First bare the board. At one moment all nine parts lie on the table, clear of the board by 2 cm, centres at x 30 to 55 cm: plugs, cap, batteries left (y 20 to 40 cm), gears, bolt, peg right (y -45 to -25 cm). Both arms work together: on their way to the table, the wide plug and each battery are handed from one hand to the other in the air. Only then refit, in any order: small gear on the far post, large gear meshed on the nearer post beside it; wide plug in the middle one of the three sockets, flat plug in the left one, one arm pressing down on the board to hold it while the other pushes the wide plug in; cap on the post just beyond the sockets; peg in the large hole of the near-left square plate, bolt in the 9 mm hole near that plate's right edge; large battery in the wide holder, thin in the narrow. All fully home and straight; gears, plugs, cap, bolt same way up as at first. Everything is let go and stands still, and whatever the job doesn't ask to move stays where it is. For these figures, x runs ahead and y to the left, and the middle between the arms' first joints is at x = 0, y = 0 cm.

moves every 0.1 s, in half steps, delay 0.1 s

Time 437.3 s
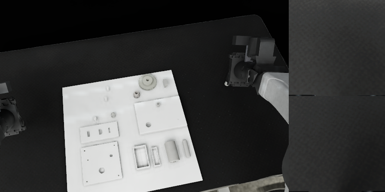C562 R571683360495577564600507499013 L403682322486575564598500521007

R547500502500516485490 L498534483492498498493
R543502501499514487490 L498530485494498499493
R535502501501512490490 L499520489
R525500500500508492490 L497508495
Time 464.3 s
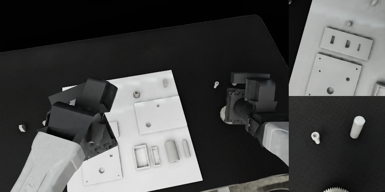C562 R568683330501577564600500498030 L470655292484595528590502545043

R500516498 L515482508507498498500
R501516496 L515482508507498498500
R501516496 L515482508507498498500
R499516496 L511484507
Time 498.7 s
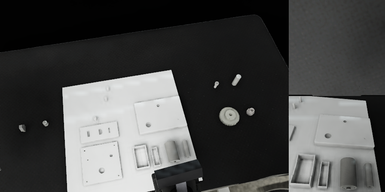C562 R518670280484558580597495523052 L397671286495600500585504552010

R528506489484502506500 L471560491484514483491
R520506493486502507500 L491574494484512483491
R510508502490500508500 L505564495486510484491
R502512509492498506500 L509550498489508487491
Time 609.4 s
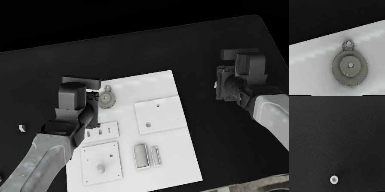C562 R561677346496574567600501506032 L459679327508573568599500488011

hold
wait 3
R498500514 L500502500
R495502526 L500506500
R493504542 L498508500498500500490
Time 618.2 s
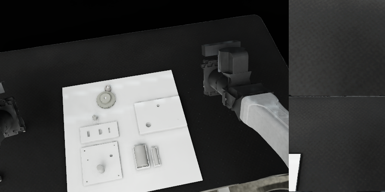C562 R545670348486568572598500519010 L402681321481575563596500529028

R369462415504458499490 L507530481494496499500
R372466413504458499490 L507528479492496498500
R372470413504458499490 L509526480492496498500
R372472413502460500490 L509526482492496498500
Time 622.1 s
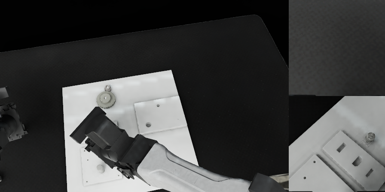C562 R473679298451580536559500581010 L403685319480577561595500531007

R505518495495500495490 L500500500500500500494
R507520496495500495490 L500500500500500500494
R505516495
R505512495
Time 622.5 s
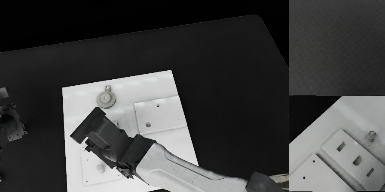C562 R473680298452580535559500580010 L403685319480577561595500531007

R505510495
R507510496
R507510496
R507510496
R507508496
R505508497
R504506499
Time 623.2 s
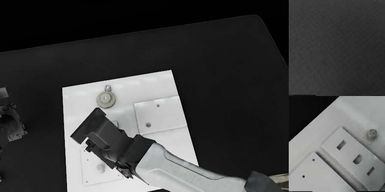C562 R474681298453581535560500580010 L403685319480577561595500531007

R502504499
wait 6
R502504499
R502508499
R502508499
R502508500
R500508500
R500508502
R500510502499500498490
R497510503
R497512503
R497510503
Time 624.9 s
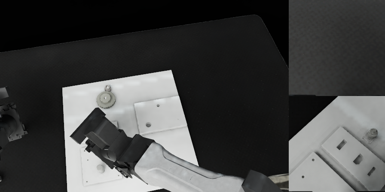C562 R473682298453581534560500580010 L403685319480577561595500531007

R497504503
R497504503
R498504501
R497504503
R498504501
R498502501
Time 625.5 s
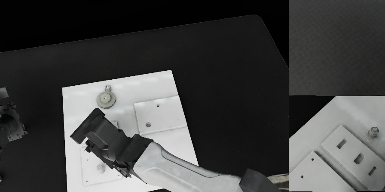C562 R473682298454582534560500580010 L403685319480577561595500531007

R498502501
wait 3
R498502501500500498518 L500482502504500501494
R498502501500500500518 L499466506508500502494
R498502501500498500516 L498434508515500506494
R498492501 L497400512523500508494
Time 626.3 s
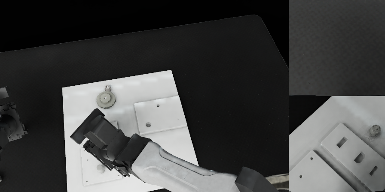C562 R474684298455583533560500580029 L403685319480577561595500531007

R495466503504500507500 L511384513525500508494
R497448503508500510500 L525384515525502506494
R496418507512500518500 L554418506518504501494
R493388511517502523500 L573452496510504494494
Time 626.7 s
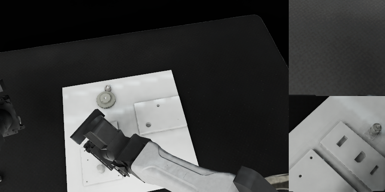C562 R474684298455583533560500580027 L406672321479569569596499529007

R510388519515506520500 L604474488505506489494
R527406525511508515500 L627478487502508484494
R555446537501516504500 L645472483503508482494
R577470553494522499500 L648468486505506481494
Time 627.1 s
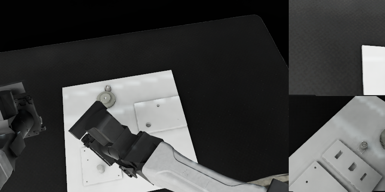C562 R474671300450577539561500579027 L425671319488571570597494522007

R603478572489530493500 L633468487507504481494
R617478584487536493500 L619472487504502483494
R621478593487538493500 L590482488502498486494
R621486593486538490500 L569488489501498488494
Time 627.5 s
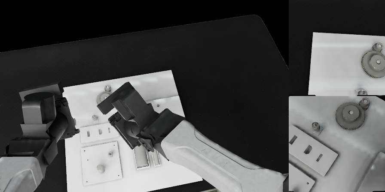C562 R493672311464585539574501567027 L449670317500572570598485515007

R604500578486532490500 L535510491496496493494
R589508564488526491500 L511532490491494496494
R563514545491518494500 L493542494488494499494
R542514536495512495500 L483558494483494502494
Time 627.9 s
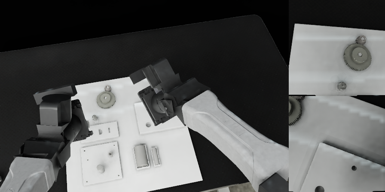C562 R511672323477590538586500551027 L456671316503573568597481515007

R524520521499506498500 L483550494485496502494
R514524512 L485536494489496501494
R507518506 L488518499496496501494
R511516499 L488516499496496501494
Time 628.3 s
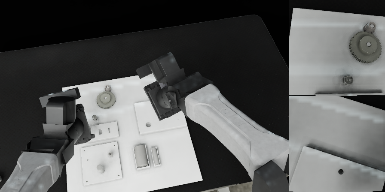C562 R514674327479590538588500548027 L456678315503577563597483517007

R514518495 L488514499
R514518495 L487512501
R514518495 L487508501
R514518493 L487508501
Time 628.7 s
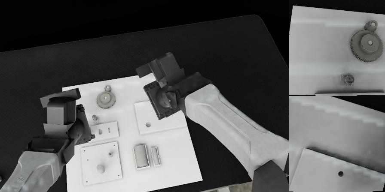C562 R514674327479590538588500548027 L456679315503578562597483517007

R512514495 L487506501
R507508498 L487506501
R502502499 L487506501
L489502501
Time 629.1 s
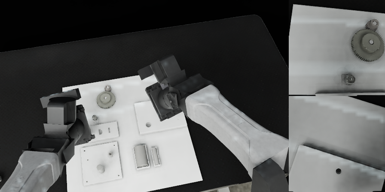C562 R515676326480591537588500548027 L456680314503578562597483517007

L493500502
hold
hold
hold
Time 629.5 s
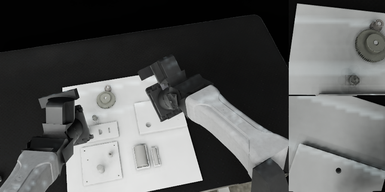C562 R515676326480591537588500548027 L455681314502579562597484519007

hold
L500500502
L500502500
L500506500498500501494
L500508500
L500508500
L502506500
L502506500
L500506500
L500506500
L500506500
L500506500
L500506500
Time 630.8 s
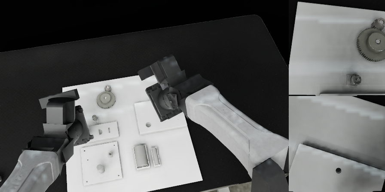C562 R515676326480591537588500548027 L455681314501579561597484519007

L500506498
L500506498
L500506498
L499506498
L497506497
L496504499
L494504499496498499494
L492504500
L491504502
L491506504
L491506504
L493508502
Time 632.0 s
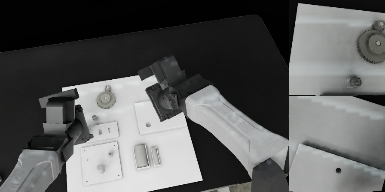C562 R515676326480591537588500548027 L454681315501579562597484519007

L493508502
L493510502
L493510502
L494510500
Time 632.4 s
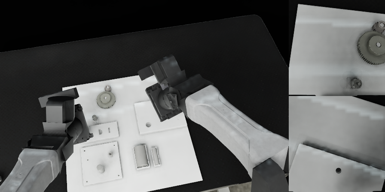C562 R515676326480591537588500548027 L454681316501579562597484519007

L494510500
L494510500
L494510500
L494510499
L494510499
L494510499
L494510499
L494510499
L494510499
L497492503502500500494
L500472506508500500494
L500464508511500499494
L500456508511500499494
L500456506511500499494
L500456508511500499494
L500458506511500499494
L500458506511500499494
L500458506511500499494
L500458506511500499494
L500460506511500499494
L501468504508500500494
L501484502
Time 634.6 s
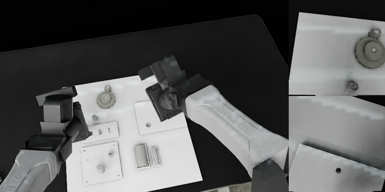C562 R515676326480591537588500548027 L454677317501576565597483519007

hold
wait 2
L500488502502500500494
L501476502506500500494
L503472503508500500494
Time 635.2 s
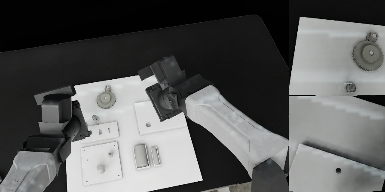C562 R515676326480591537588500548027 L454676317501575566597483519007

L506470500508502500494
L508498492
L510526486498500501494
L507544481491500502494
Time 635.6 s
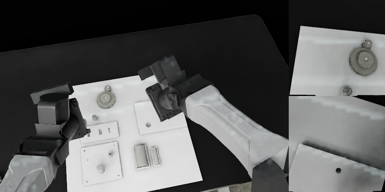C562 R515676326480591537588500548027 L454672317501572569597482518007

L508548484489500501494
L507542489491502502494
L507542489490502499494
L505544489489502501494
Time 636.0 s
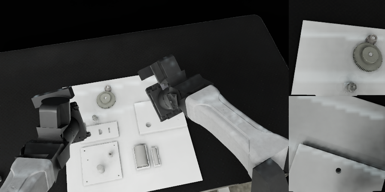C562 R515676326480591537588500548027 L453674316500573568597483519007

L504546491489502501494
L504544491489502501494
L506540491490502499494
L506536491492502500494
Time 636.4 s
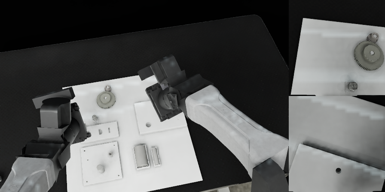C562 R515676326480591537588500548027 L453675316500573568597483519007

L506536491492502500494
L506536491492502500494
L506532491492502500494
L505518495
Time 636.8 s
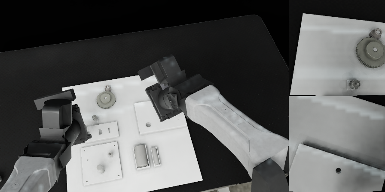C562 R515676326480591537588500548027 L453679315500575566597483520007

L506504500
L506498501
hold
hold
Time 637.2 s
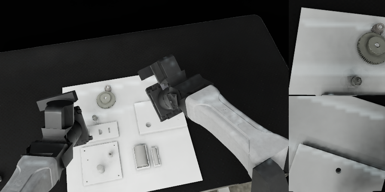C562 R515676326480591537588500548027 L454680314500576565597484519007

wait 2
L502500500
L506500501
L508498502
L510498502
L506498501
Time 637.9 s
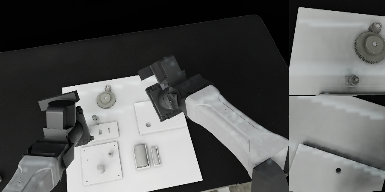C562 R515676326480591537588500548027 L455680314500576565597484518007

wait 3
L497498503
L497498503
hold
L497498503
L498498501
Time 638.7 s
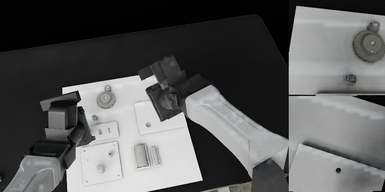C562 R515676326480591537588500548027 L456680314501576565597484518007

L500498502
L500498502
L500496502
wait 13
L500500502
L500504502
L500506500498500500494
L500508500
L500510500
L500514498496500501494
L500514498
L500510498
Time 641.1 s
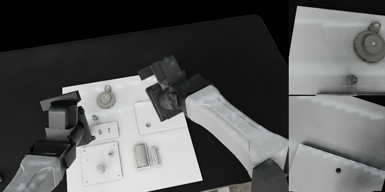C562 R515676326480591537588500548027 L456681314500576564597484519007

L500508498
L500506500
L500506500
L500504498
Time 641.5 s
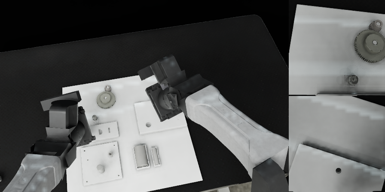C562 R515676326480591537588500548027 L456681314500577564597484519007

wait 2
L500492500502500500494
L499484504504500499494
L499478504506500500494
L501470504508500500494
L501472504508500500494
L501472504506500500494
L501472504506500500494
L500472506508500500494
L500472506509500498494
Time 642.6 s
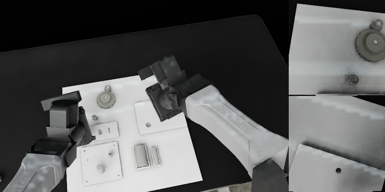C562 R515676326480591537588500548027 L456681314500577563597485519007

L500472506509500498494
L501474504509500498494
L501478504506500500494
L500488502
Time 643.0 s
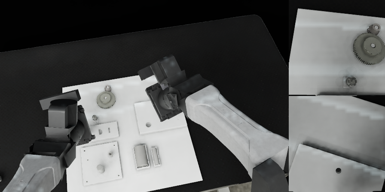C562 R515676326480591537588500548027 L456679315500575566597484519007

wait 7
L496504499
L492508498
L492510498
L493514496496500499494
L493516494
L494520492
L494520492
L494520492
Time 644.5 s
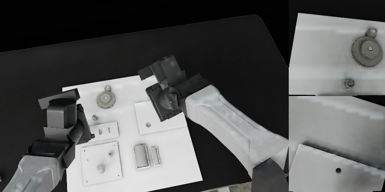C562 R515676326480591537588500548027 L456678315500575567597484519007

L492520492494500500494
L492520492494500500494
L492520492
L492520492
L494520492
L498520491
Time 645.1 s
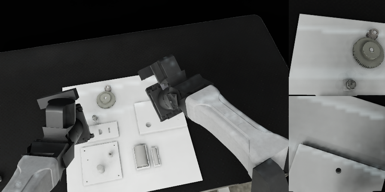C562 R515676326480591537588500548027 L455678316499574567597484519007

L500518492
L500516492
L500512494
L501508496
